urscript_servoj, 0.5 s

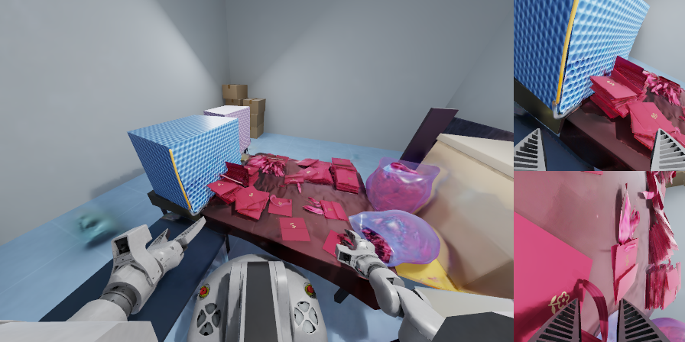R joints -117 -44 -3 -128 -47 -43 6, 281 -416 53, 83 -25 -50, 48 -15 87, 42. L joints 142 -16 -10 -167 -18 32 -11, 204 253 234, 92 -2 -39, 12 -94 32, 119. Base. Camera -115 25 661, 85 -3 -53, -2 -100 2
servoj([-2.0404, -0.7616, -0.0587, -2.2365, -0.8180, -0.7540, 0.1112]) # right
rq_move(165) # right
servoj([2.4710, -0.2873, -0.1679, -2.9079, -0.3143, 0.5537, -0.1857]) # left
rq_move(2) # left
set_base([0.000, 0.000, 0.0000])

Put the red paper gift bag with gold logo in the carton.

servoj([-2.0348, -0.7380, -0.0948, -2.2024, -0.8193, -0.7450, 0.0683]) # right
set_base([0.000, 0.000, -0.0003])
